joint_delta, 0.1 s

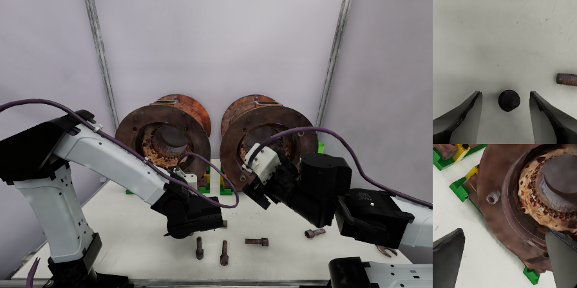R joints 74 30 25 -1 42 -40, 187 -127 240, 85 53 -7, 43 -60 68, 74. L joints -76 90 47 -42 -59 -83, 189 89 67, 85 16 -51, 18 -98 -1, 44. Camera -238 -42 500, 93 8 -37, 9 -100 0

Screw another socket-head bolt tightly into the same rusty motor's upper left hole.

R500500500500500500501 L499503496510500499501
